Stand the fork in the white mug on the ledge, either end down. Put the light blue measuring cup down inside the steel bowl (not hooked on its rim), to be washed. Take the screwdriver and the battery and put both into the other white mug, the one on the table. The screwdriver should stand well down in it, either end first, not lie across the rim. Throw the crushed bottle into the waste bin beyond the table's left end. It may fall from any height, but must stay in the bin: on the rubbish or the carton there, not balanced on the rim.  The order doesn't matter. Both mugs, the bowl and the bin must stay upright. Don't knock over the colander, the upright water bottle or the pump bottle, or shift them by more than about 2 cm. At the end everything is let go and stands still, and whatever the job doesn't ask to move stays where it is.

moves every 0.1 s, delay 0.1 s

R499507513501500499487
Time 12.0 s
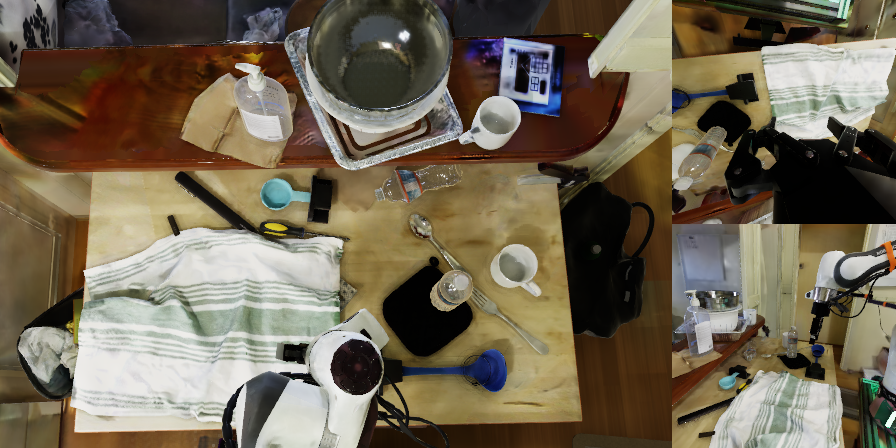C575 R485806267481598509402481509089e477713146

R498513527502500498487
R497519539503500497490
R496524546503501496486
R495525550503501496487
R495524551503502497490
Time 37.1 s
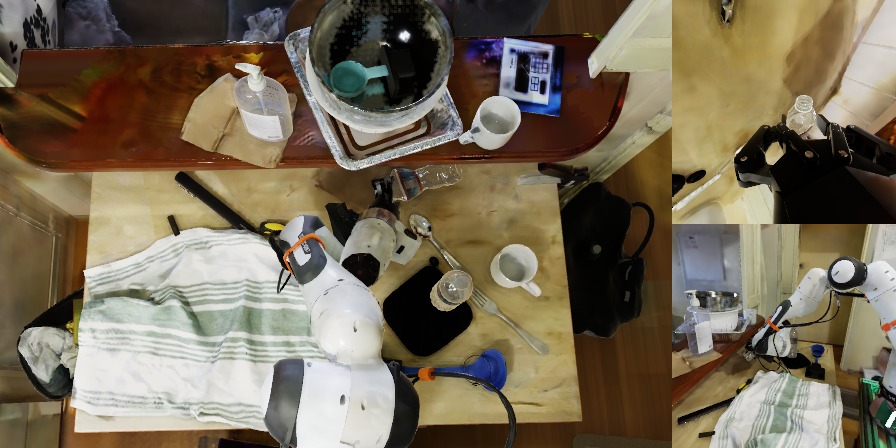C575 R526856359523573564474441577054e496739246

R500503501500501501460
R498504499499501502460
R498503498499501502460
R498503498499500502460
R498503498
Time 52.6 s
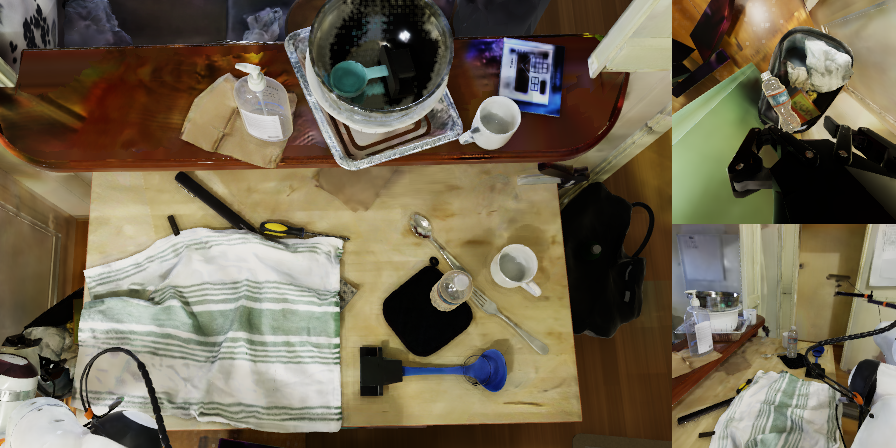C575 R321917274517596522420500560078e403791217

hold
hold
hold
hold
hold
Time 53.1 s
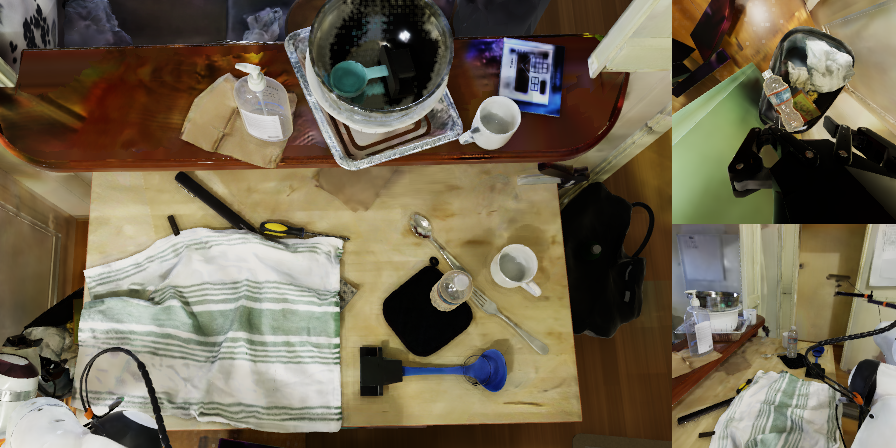C575 R322917274517596522420501559078e403791217

hold
R500498500
R501498500
hold
hold
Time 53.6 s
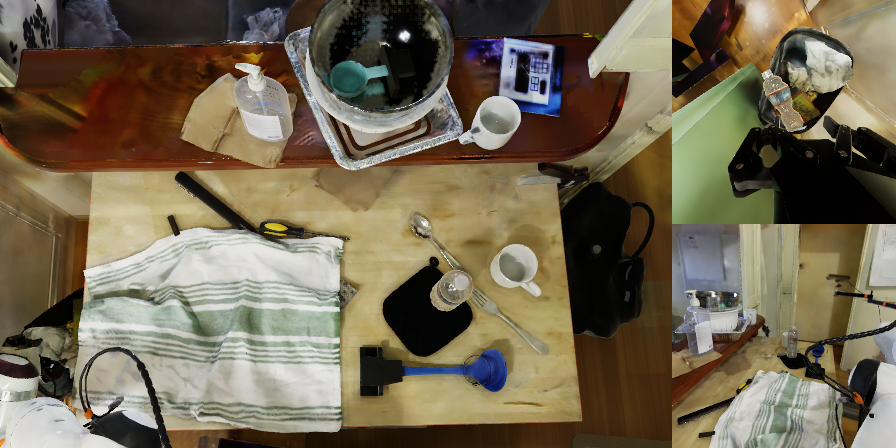C575 R321917274516596522419500559078e403791217

hold
hold
hold
hold
R502478504501494502500
R504456507502487503500
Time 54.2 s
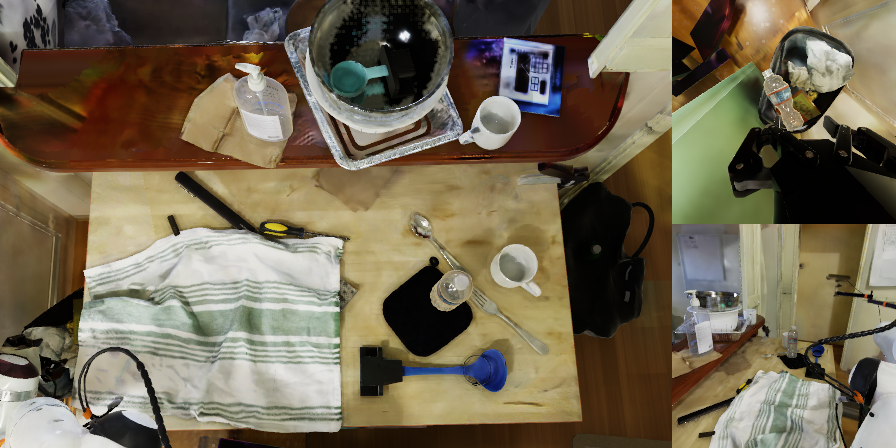C575 R322916274516596523419500558078e403788217

R509436509502483503494
R515424509502482503494
R521419507501482501489
R525421506500483500493
R528424507500484499488
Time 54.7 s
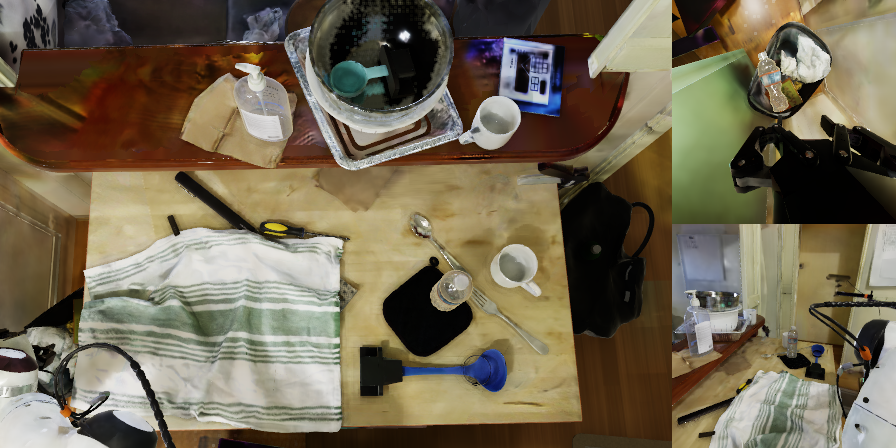C575 R321895280505596529409493540067e406767217

R529427508500485499494
R530430511500485498489
R531432513500486498494
R534435516501486497487
R536437519502486497493
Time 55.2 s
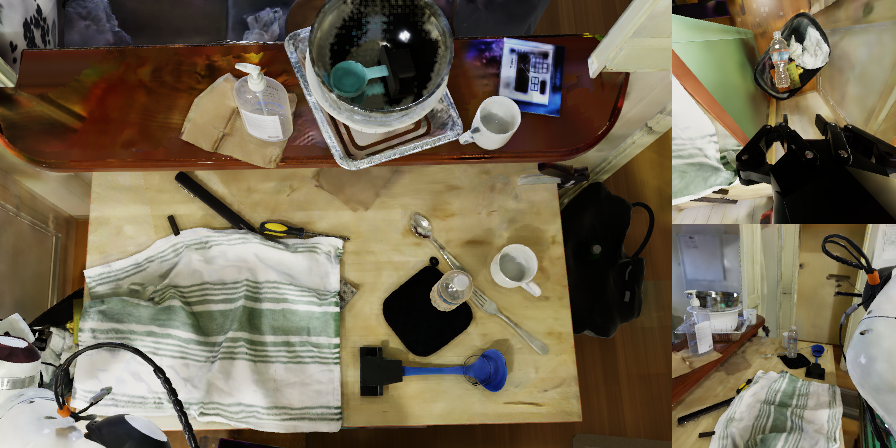C575 R331868286502595532403495522053e417743217

R540443522502485496481
R543447525503484496487
R542457525503484497483
R540466524503484498492
R537473522503485498494
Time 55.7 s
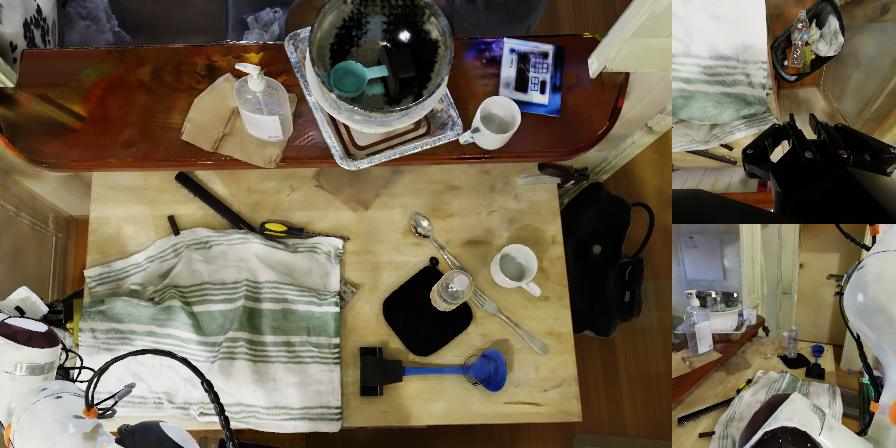C575 R346849296500593536400499503029e430728216

R535479522503486498500
R535481524503486499500
R534482526504486499500
R536485528504487500500
R537487529504488500500
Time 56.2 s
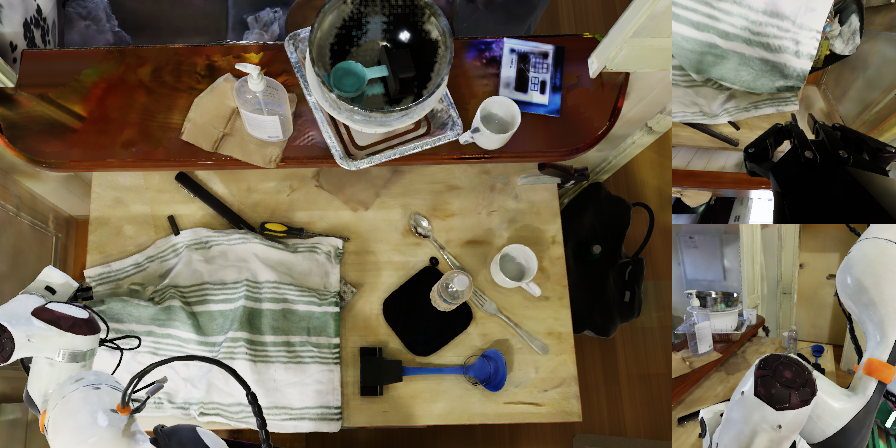C575 R361842304496592538401502485026e441721216

R537488530504488500500
R537490531504489501500
R537492532504490501500
R537494533504491501500
R537497534504492501500
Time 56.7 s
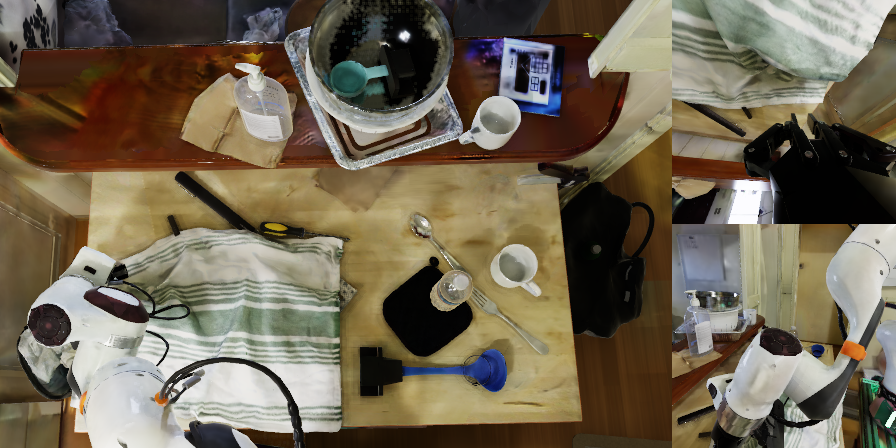C575 R377841312490591540404502471026e449718218

R537498534504493501500
R537500535503494501500
R536501535503495502500
R533502534502496502500
R528503532501497503500
